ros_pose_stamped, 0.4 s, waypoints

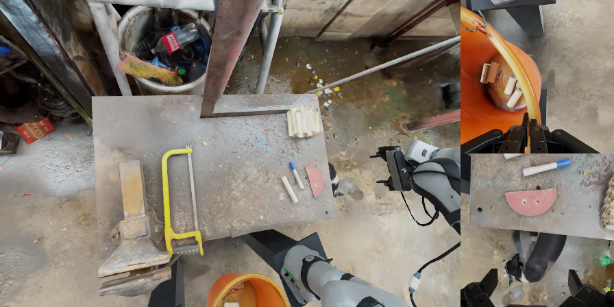R 281 -636 223, 0 0 -100, 98 -18 0, 90. L -105 18 243, 6 -1 -100, -100 7 -6, 6. Camera 493 33 876, 4 -26 -97, -36 -91 22
right_pose: {position: {x: 0.2812, y: -0.6357, z: 0.2228}, orientation: {x: -0.768, y: -0.641, z: -0.001, w: 0.000}}
right_gripper: {position: 0.0896}
left_pose: {position: {x: -0.1048, y: 0.0178, z: 0.2426}, orientation: {x: -0.681, y: 0.731, z: -0.023, w: 0.021}}
left_gripper: {position: 0.0055}

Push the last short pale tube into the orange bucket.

right_pose: {position: {x: 0.2798, y: -0.6346, z: 0.2230}, orientation: {x: -0.767, y: -0.641, z: -0.002, w: -0.001}}
left_pose: {position: {x: -0.0083, y: 0.0163, z: 0.3276}, orientation: {x: -0.628, y: 0.776, z: -0.051, w: 0.041}}
left_gripper: {position: 0.0000}
